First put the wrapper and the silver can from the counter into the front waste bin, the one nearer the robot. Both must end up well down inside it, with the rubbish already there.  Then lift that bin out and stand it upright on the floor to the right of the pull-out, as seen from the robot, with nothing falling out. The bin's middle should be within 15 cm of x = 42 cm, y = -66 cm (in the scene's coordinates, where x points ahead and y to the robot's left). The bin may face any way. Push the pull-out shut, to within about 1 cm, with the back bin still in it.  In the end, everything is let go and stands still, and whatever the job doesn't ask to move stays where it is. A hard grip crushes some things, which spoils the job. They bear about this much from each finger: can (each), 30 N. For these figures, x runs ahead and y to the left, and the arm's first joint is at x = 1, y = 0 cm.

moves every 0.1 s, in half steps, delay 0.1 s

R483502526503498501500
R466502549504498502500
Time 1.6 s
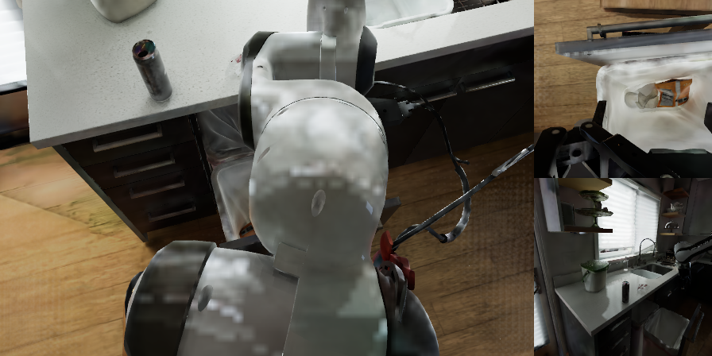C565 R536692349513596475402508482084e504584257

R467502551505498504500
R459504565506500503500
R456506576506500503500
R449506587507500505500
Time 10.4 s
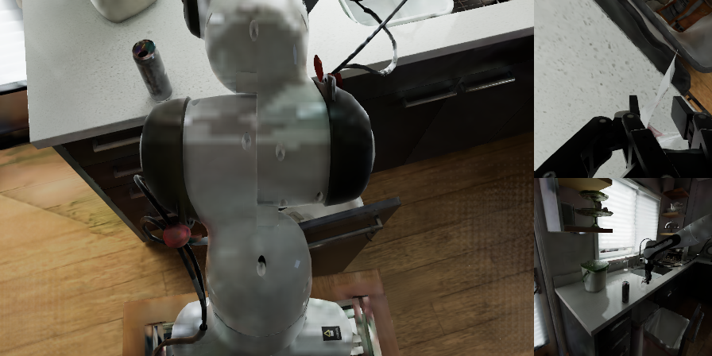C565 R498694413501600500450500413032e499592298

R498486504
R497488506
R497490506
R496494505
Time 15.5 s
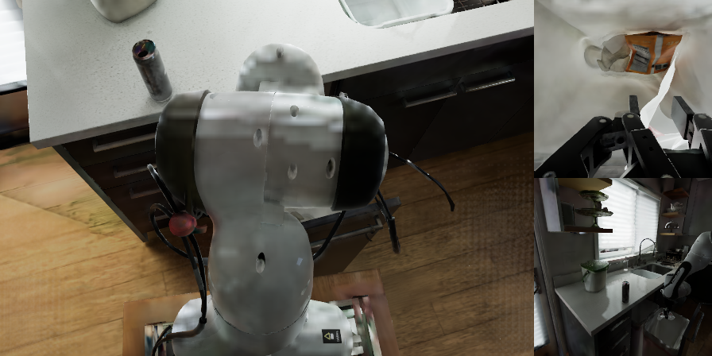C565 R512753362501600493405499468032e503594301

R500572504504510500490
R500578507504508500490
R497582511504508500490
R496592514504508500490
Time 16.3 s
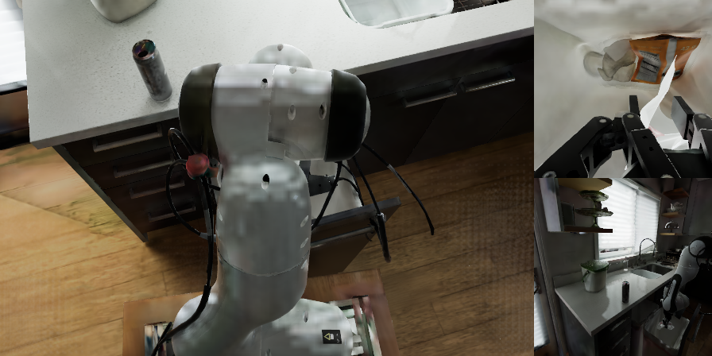C565 R514775361503600493404501471032e504609321

R486574512505506504490
R486580512505506504490
R486584515505506504490
R487594514506506503490
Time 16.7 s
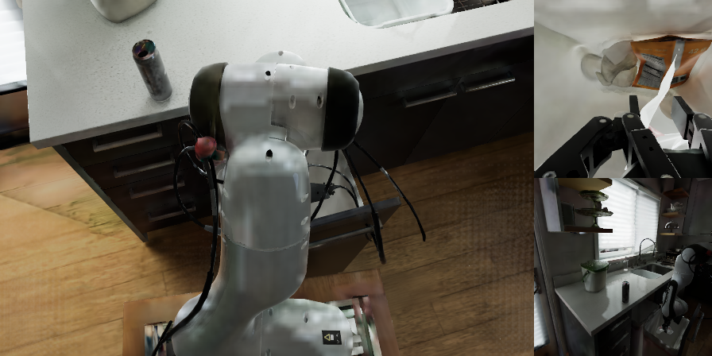C565 R514787361503600493404501471032e504619329

R486574515506506503490
R485580513506506503490
R483586514506506503490
R483594514506506503490
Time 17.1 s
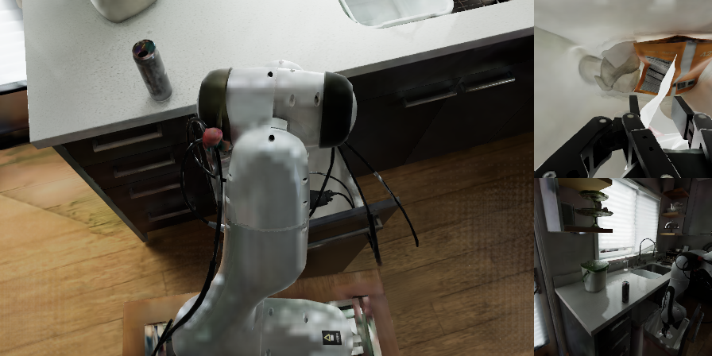C565 R514798361504600493404501470032e505629335

R482576513505506504490
R482582513506508506490
R480586514506508506490
R481590515507508505490
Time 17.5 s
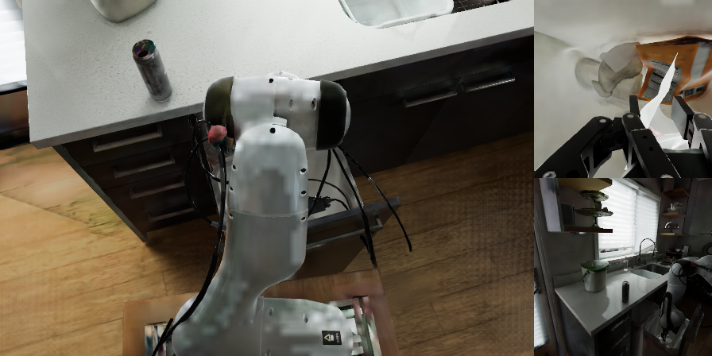C565 R514810361504600492405501470032e505640340

R482574513507508505490
R480570514507508505490
R479562512507508505490
R480556514507506505490
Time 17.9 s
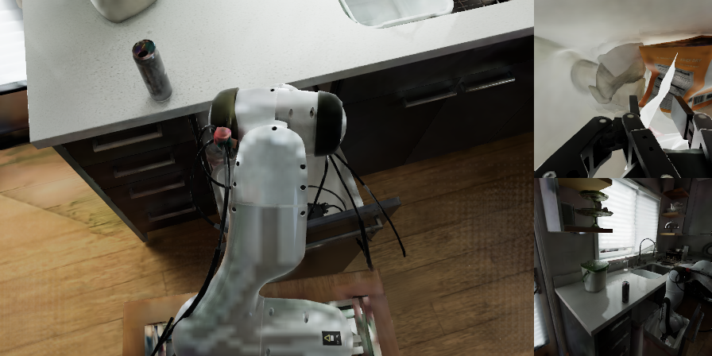C565 R514820361504600492404502470032e506651342

R480548514506506506490
R479536512506508506490
R479530512506508506490
R478524510506508506490
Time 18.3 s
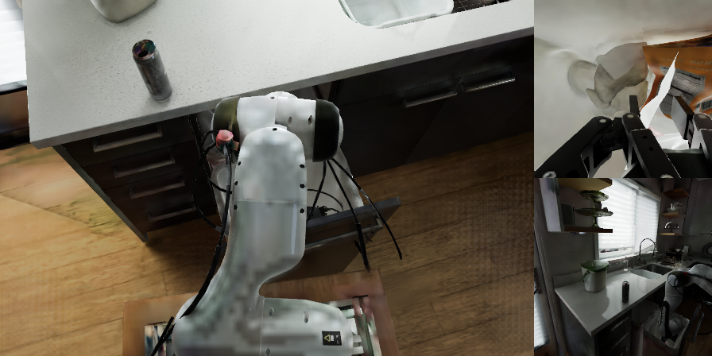C565 R515827361504600493405502470032e506657343

R478522510506508506490
R477522509506508506490
R479522508506508506490
R479522508506508506490
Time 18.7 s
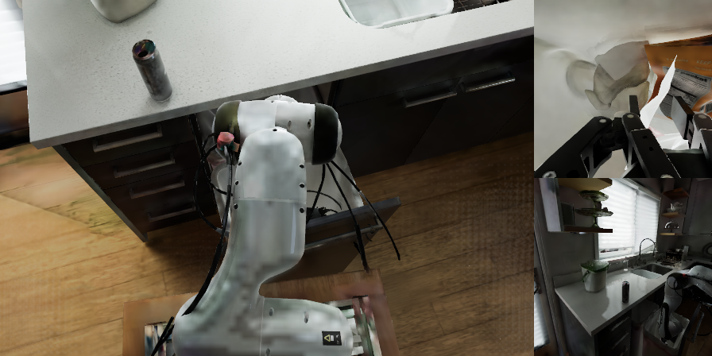C565 R515830361504600493405502470032e506660343

R479516508506508506490
R479510508506508506530
R479504508506508506530
R479500508506508506530
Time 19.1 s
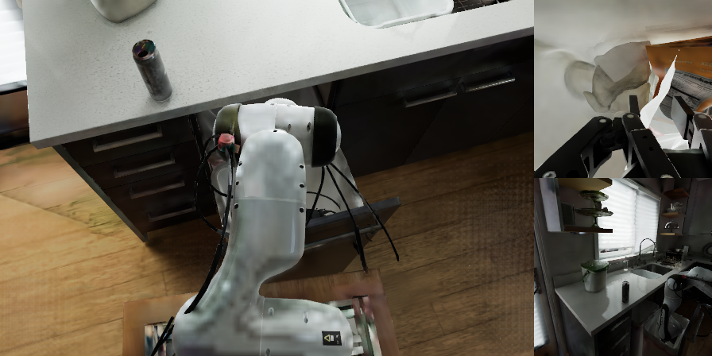C565 R514832362504600493404502471038e506662343

R482498506505506504524
R488498503504504502515
R495498499501502502506
R495498496
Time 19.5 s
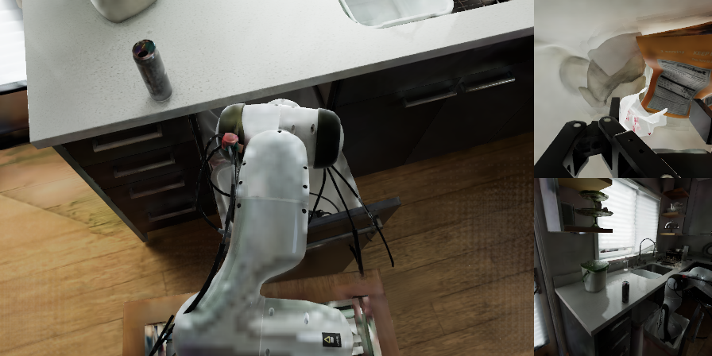C565 R512832363502600495403500474062e507663343

R500498496
R500498496
R500498496
R500498496
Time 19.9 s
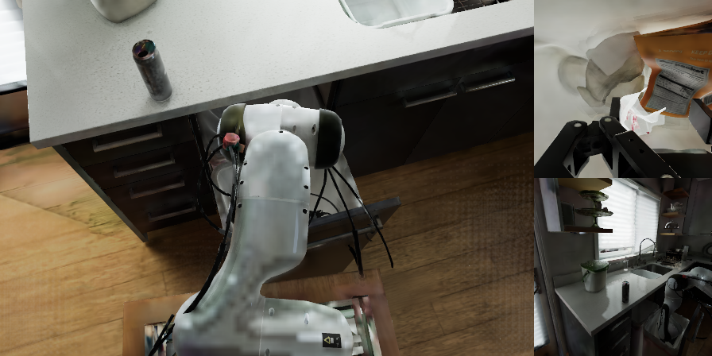C565 R512832363501600495403500474062e507663343

R501498497
hold
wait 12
R502464499
R502432499
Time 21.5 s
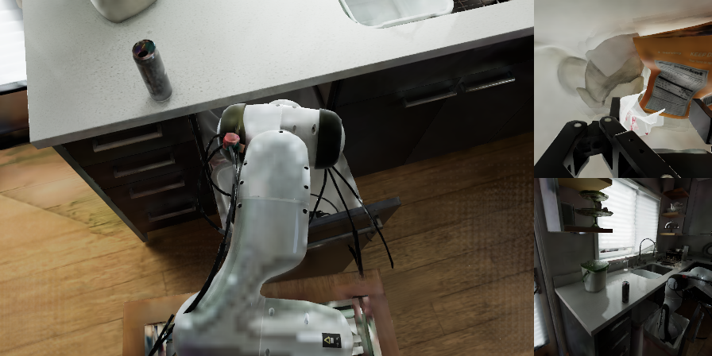C565 R512832362501600495403500474062e507660343

R502386499
R501352497
R500330493
R500320488
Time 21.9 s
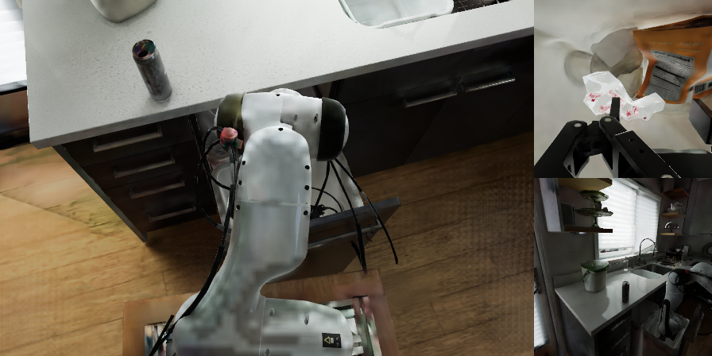C565 R512817364501600497404501474062e507648341

R499318482
R500318479
R500320479
R501320481
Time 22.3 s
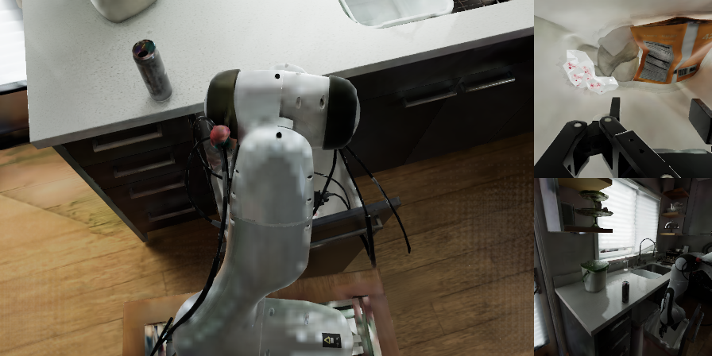C565 R512793364501600497404500474062e506625332

R500320484
R499320487
R499320487
R498320489
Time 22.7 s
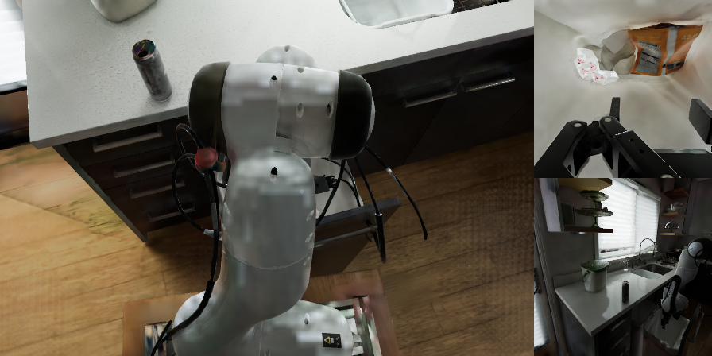C565 R512769364501600495404500474062e505605316

R498320489
R497320490
R496322493
R493322495
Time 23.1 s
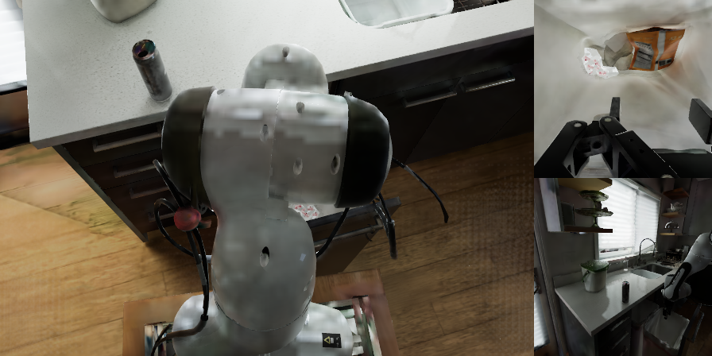C565 R512745363501600494404500473062e503591294

R488322500
R481324504
R471326510
R463328519
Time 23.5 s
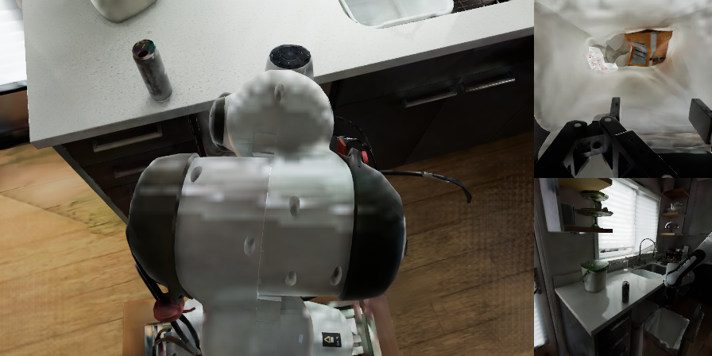C565 R511722362502600494404500474062e501585274

R449334532503500501500
R438338540
R421350550503500501522
R407358558502500503522
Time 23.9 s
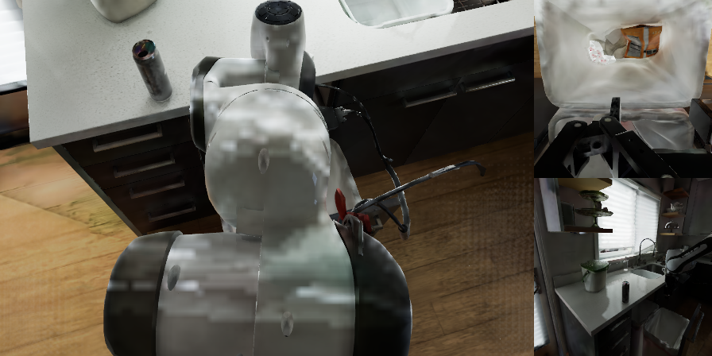C565 R505699365503600496404502474063e500584260

R388374567502500503520
R377386571500500504511
R379410570
R385430569497500506500
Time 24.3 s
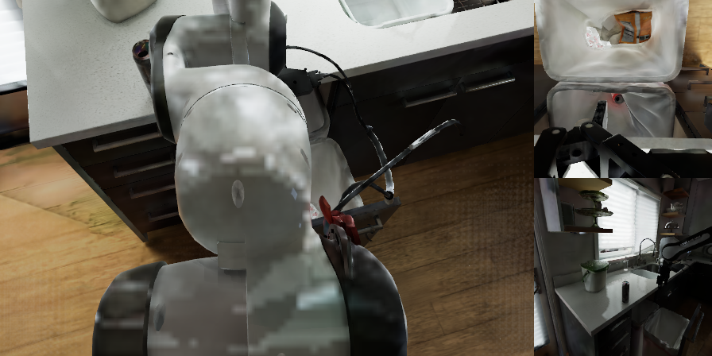C565 R491682372504600499404504474084e498584258

R392448569497500506500
R417466557495500507500
R415472556495500507500
R408474557495500507500
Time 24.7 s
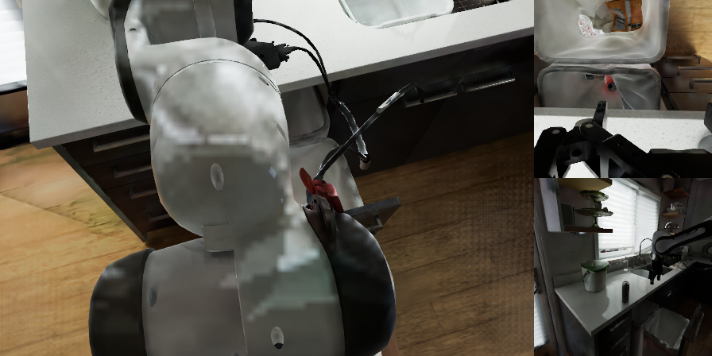C565 R480677378504600500404504474084e497584263

R397470562498500508500
R410474552495498507500
R406478554495498507500
R403482556495498507500
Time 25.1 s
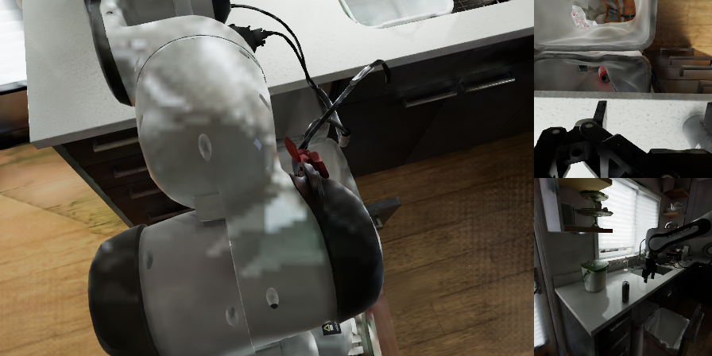C565 R471674384504600500404504474084e496584269

R393482562497500506500
R408486553497500506500
R406488554497500506500
R406490557496498505500
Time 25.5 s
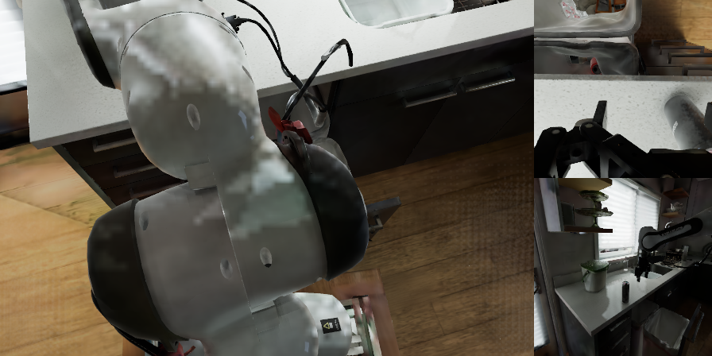C565 R460672390502600501403503474084e494585276

R402488559496498505500
R414490552495498503500
R420492549
R429494545
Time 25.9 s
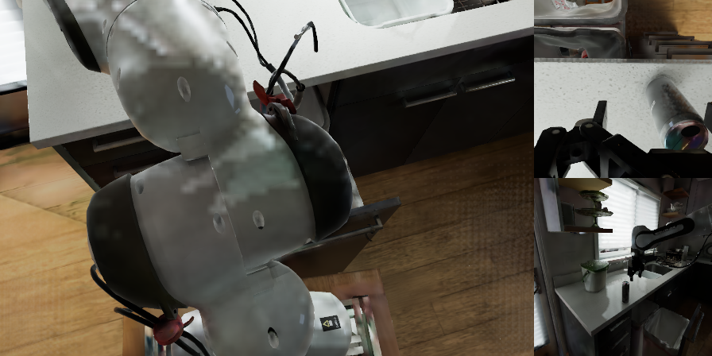C565 R449671395501600501403502474084e492587283

R434494542
R441494538
R446494534
R452494530
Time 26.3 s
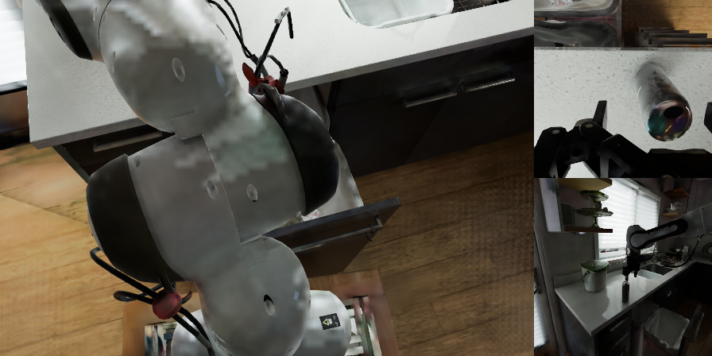C565 R443671399501600501403502474084e490589289

R455494526
R458496524498498504500
R459496521
R459496521
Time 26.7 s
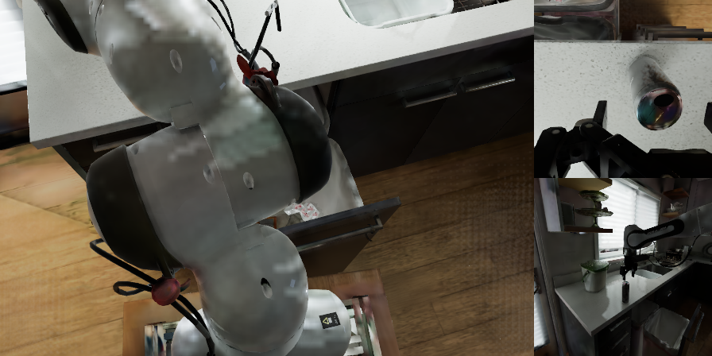C565 R440671401501600501403501474084e489590291

R463496519
R468498516
R473498513
R476498511
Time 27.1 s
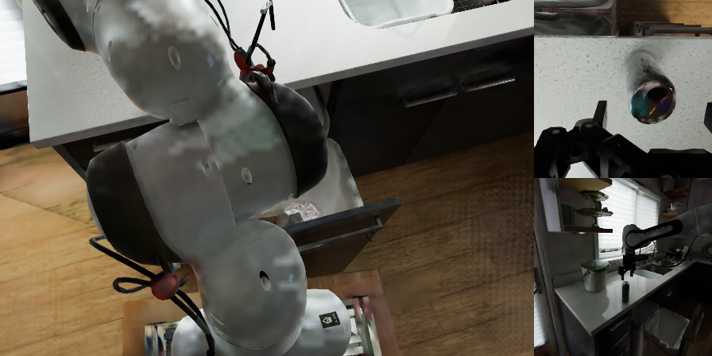C565 R439671402501600501403501474084e489590293

R478498510
R478498510
R481498511
R484498509
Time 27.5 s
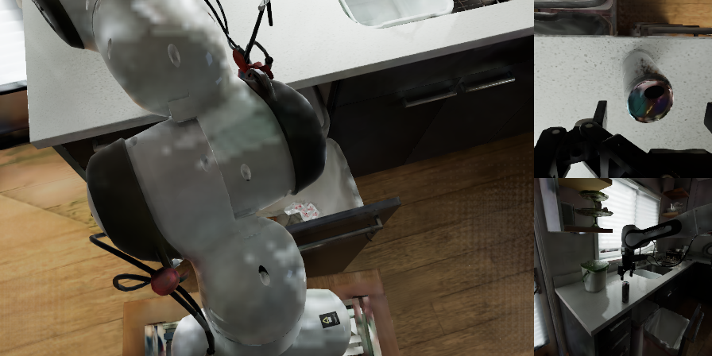C565 R437671402500600500404501473084e489591294

R491498508
R497498502
hold
R501498497
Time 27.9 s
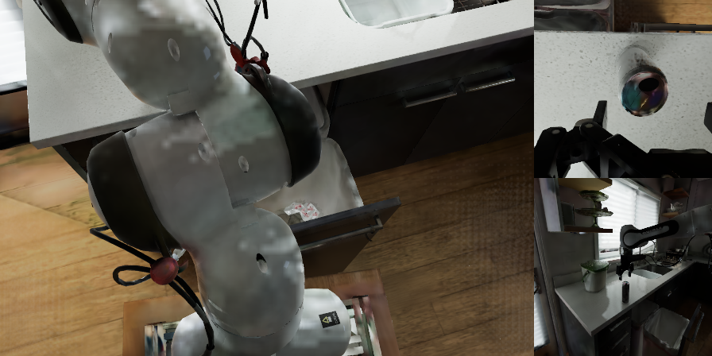C565 R436671404500600500404500473084e488592296

R502498496
R501498495
R501498495
R501498495
R501498495
R501498495
R501498495
R501498495
R501500495
R501500497
R501502497
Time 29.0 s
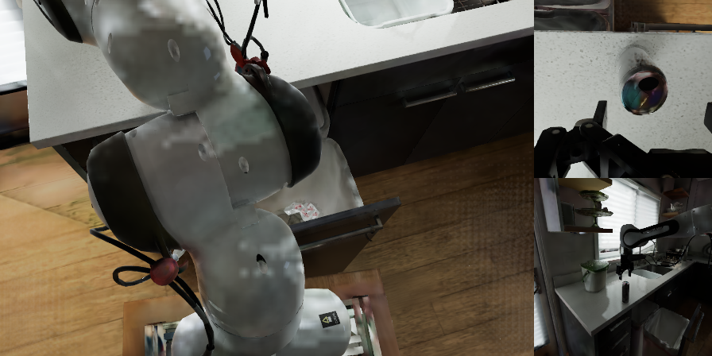C565 R436670404500600500404500473084e488592296

R501504497
R501504497
hold
hold
hold
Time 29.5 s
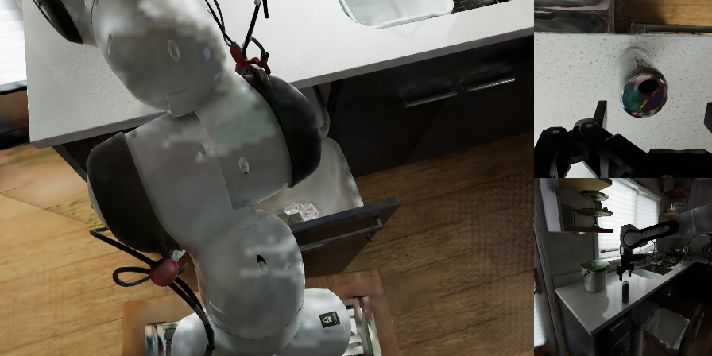C565 R436671403500600499404500473084e488592295

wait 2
R501506502502512499500
R504512502502524499500
R504512502502524499500
R505514504503528501500
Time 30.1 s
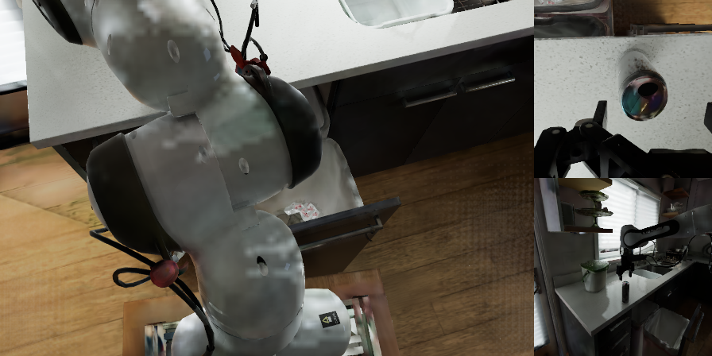C565 R436671402500600499402500481084e488592295

R504516507503532501500
R504516507503532501500
R504518507503532501500
R501518506503530501500
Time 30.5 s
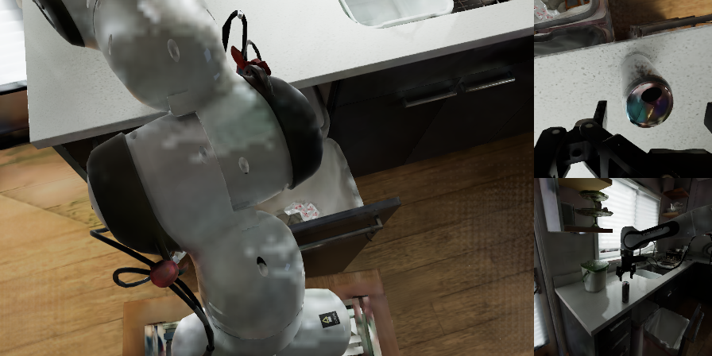C565 R437673402501600498400500496084e488592295

R500518507504528500500
R499518505504526500500
R497520506504526500500
R500518507504522500500
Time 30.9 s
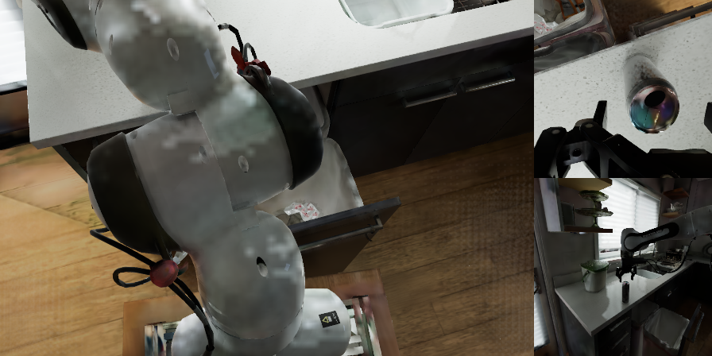C565 R437676402501600498401501510084e488592295

R500518507504520500500
R500518507503518501500
R498516508503516501500
R498518508503516501500
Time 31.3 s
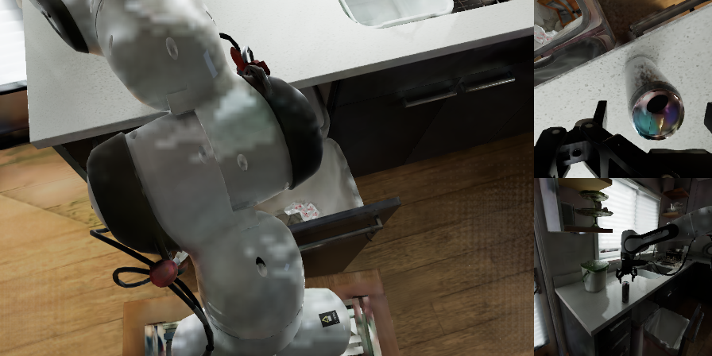C565 R438678402501600498402501520084e488592295

R496520509504516500500
R494520510503514501500
R493522508503514501500
R494522510503516501500
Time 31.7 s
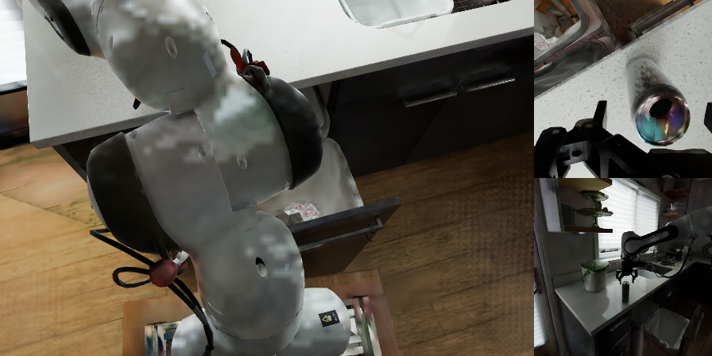C565 R438681401501600498404501527084e488592295

R494522510503514501500
R493524511503510501500
R494524513503506501500
R492524514
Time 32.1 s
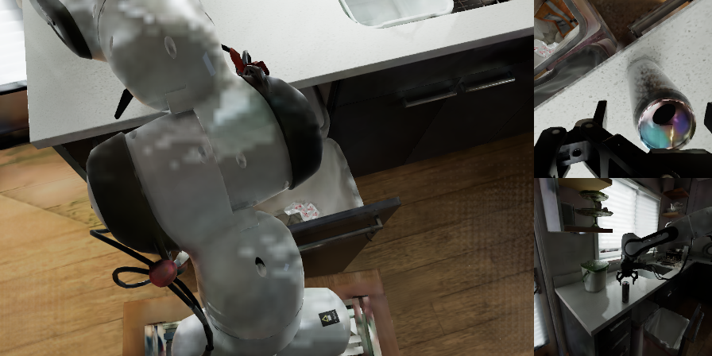C565 R438683401501600498406501533084e488592295

R492524514
R492526514
R492526514
R492520514
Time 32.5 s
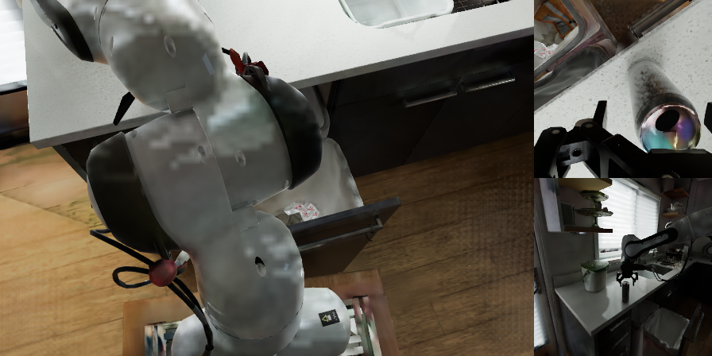C565 R438685401501600498406501534084e488592295

R491514517
R491510517
R491508517
R491506517
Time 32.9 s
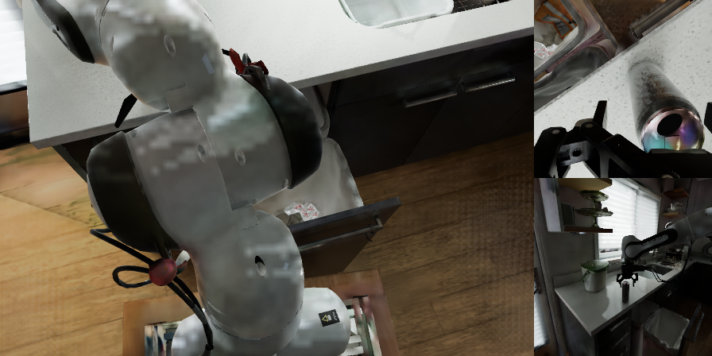C565 R438686401500600499406501534084e488592296

R492506514
R495504512503500501470
R496500509502500499470
R500498507502500499471
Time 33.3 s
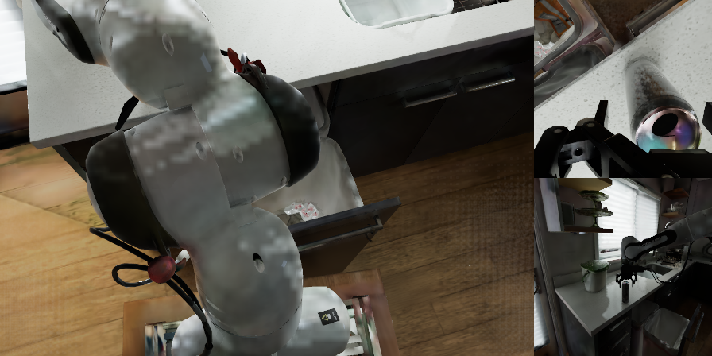C565 R437687402500600500406500534072e488592296

R500496504500500500481
R500496504500500500490
hold
hold
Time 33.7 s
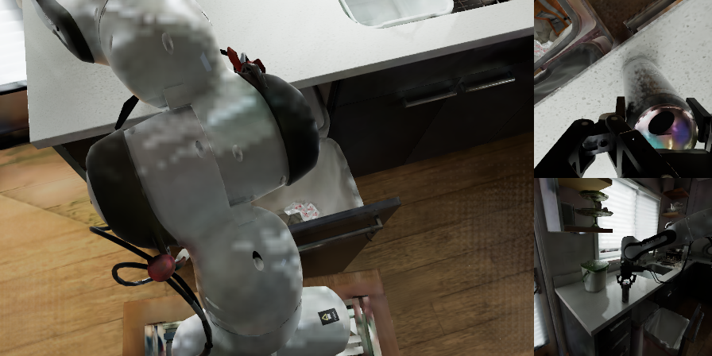C565 R437687403500600500406500534054e488592297

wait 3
R502498496
R502498496
R502498496
R502498496
R502498496
R502498496
R502498496
hold
hold
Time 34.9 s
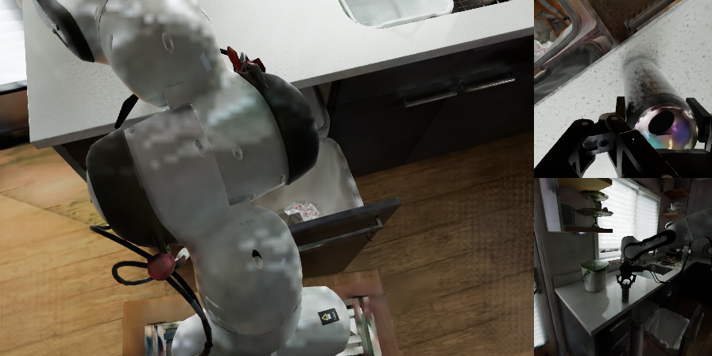C565 R437687403500600500406500534054e487592297

hold
hold
R502478499
R503458498
R512436493
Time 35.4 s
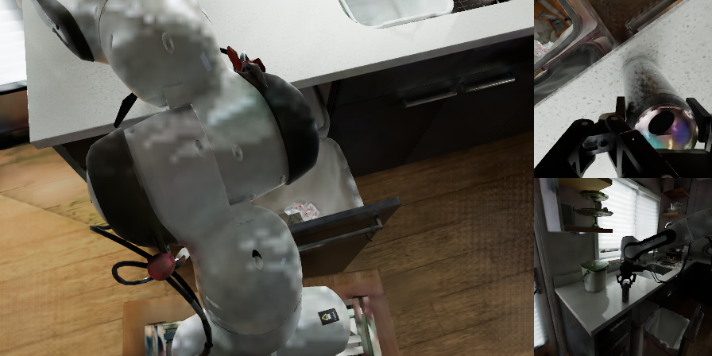C565 R437685403500600499406500534054e488592296

R523422487
R521440488
R515462489
R508486493
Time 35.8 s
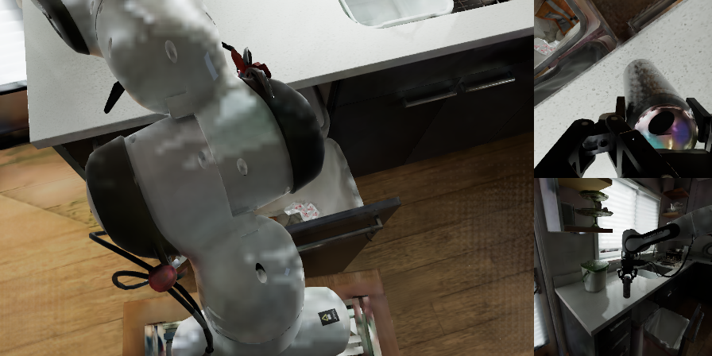C565 R440675402501600500406501535054e488591294

R502502496
R501506497
R501506497
R501506497
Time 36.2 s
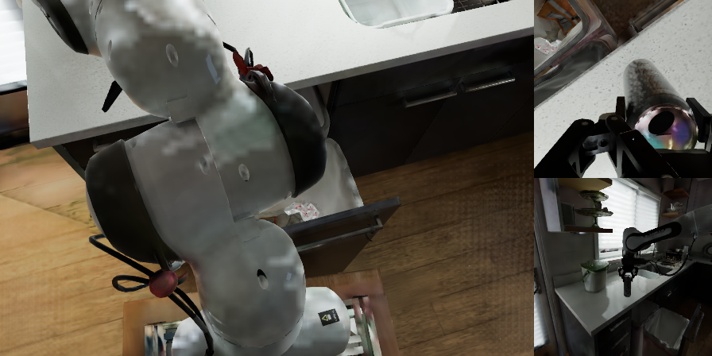C565 R440675402501600500406501535054e489590293

R501506497
R499506498
R497504499
hold
